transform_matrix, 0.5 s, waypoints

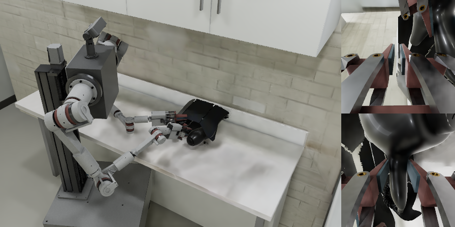R 474 110 62, 53 68 -51, -34 -38 -86, 32. L 448 146 139, 98 18 1, 1 3 -100, 9. Camera 539 -1497 1290, -9 82 -56, 99 10 0
right matrix: 0.774 -0.340 0.535 0.474 -0.633 -0.376 0.677 0.110 -0.029 -0.862 -0.506 0.062; gripper: 0.032
left matrix: 0.178 0.007 0.984 0.448 -0.984 0.026 0.178 0.146 -0.024 -1.000 0.011 0.139; gripper: 0.009

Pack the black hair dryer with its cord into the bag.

right matrix: 0.748 -0.359 0.558 0.474 -0.662 -0.345 0.666 0.115 -0.047 -0.867 -0.496 0.060; gripper: 0.000
left matrix: 0.178 0.007 0.984 0.448 -0.984 0.026 0.178 0.146 -0.024 -1.000 0.011 0.140; gripper: 0.002
